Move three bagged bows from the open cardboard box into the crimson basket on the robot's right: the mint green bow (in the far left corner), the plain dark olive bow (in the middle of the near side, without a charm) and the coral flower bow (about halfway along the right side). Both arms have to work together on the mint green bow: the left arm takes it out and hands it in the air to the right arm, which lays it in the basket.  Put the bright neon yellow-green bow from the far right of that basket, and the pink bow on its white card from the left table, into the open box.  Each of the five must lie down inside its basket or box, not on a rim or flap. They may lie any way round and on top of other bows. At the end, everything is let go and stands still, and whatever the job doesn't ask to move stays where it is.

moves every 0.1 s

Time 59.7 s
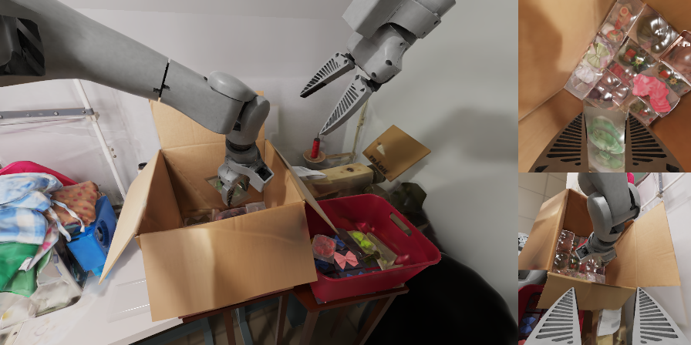C532 R525531362449580530471451582099e620494276 L478604381487591539432521429068e430484305 E500533

L509476502506523507500e499476484
L507478503505523507500e497478484
L507477504506524507500
L505481504505523507500
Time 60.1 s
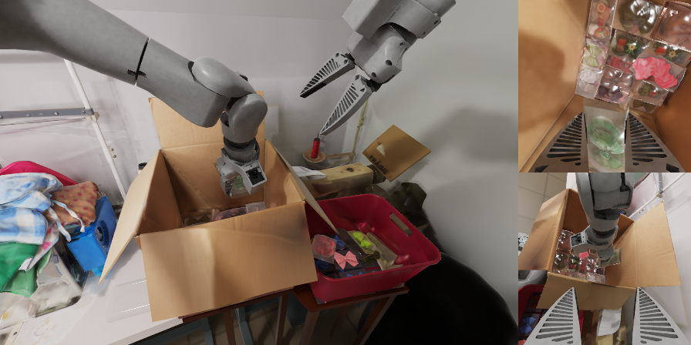C532 R525531362449580530471451582099e620494276 L480597381492588548411516456068e428476299 E500533

L505483503505523507500
L504484504505523507500
L504484503504523507500
L504483503504523507500
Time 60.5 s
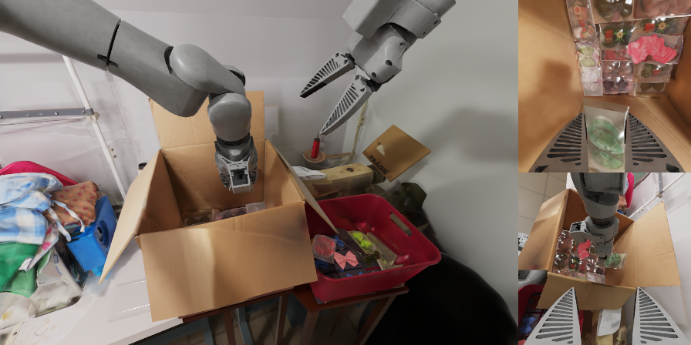C532 R525531362449580530471451582099e620494276 L482592382500584554401508488068e424472294 E500533

L504484503505523507500
L503484503505523507500
L503484502504523507500
L503483501504522507500e487496489
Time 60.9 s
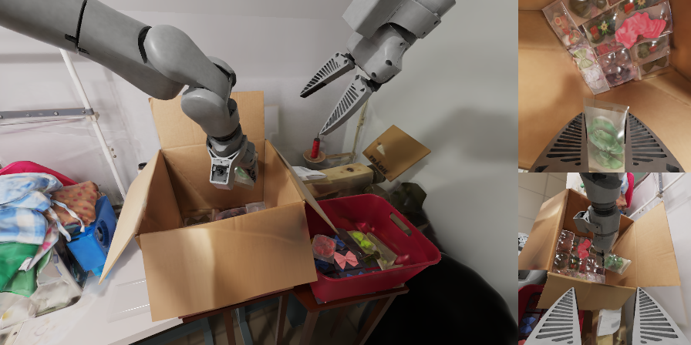C532 R525531362449580530471451582099e620494276 L483587382509582556402499518068e421469290 E500533

L503482502504522507500e488497490
L506481499504522508500
L507479497504522509500
L510476495504522509500
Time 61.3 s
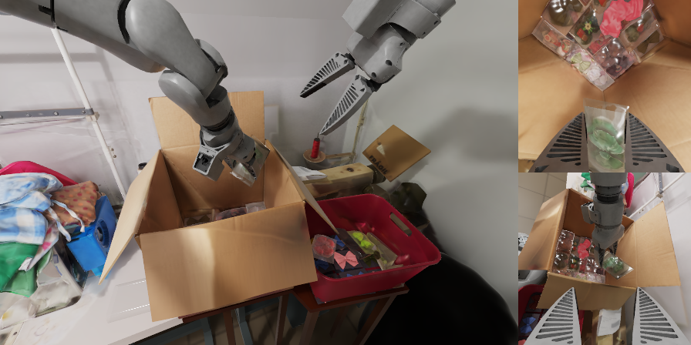C532 R525531362449580530471451582099e620494276 L487580381519581555415485551068e418467285 E500533

L510474494503521509500
L512473491503521510500
L513472489503521510500e503491490
L515471487502521511500e505491490
